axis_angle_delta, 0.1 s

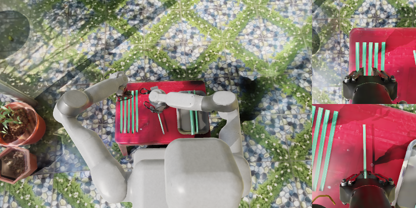R 420 52 41, 0 0 -100, 25 -97 0, 7. L 502 260 72, -1 0 -100, 4 -100 0, 24. Camera 47 56 1433, 29 0 -96, -2 -100 -1

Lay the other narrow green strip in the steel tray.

right position: 0.0 -1.0 0.2; rotation: 0.00 -0.08 -1.00 0.9; gripper: 0.0
left position: 0.0 0.0 0.0; gripper: 2.4
